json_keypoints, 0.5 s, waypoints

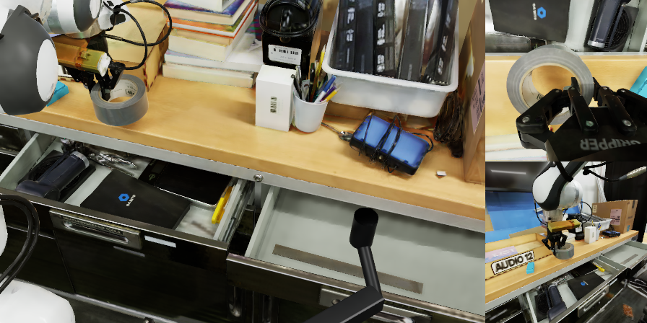R 582 152 403, 2 0 -100, -1 100 0, 22. Camera -283 -451 1204, 67 22 -70, 31 -95 0
{"arm": {"points": [580.2, 152.2, 523.4, 582.6, 131.1, 403.4, 582.3, 173.0, 403.4]}}

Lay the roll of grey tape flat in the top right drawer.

{"arm": {"points": [489.0, 42.8, 521.8, 488.7, 32.6, 401.8, 488.5, 52.6, 401.8]}}
